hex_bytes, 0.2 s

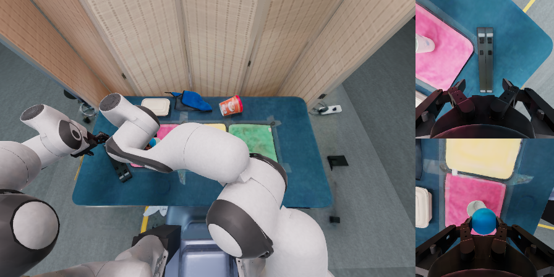R -300 691 292, -1 100 3, 18 3 -98, 48. L -551 719 268, 0 100 0, -80 0 -60, 85. Camera 875, -1 91 41, 100 1 0

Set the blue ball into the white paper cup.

7EF79E8097FA802849B43800800800800800800004
